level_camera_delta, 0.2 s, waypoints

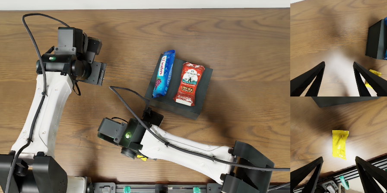R -24 795 129, 7 98 17, 90 1 -43, 77. L -186 714 342, 10 91 39, 97 0 -24, 66. Camera 899, -2 94 34, 100 2 0

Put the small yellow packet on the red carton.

R502530504490504504499 L500500500500500500499
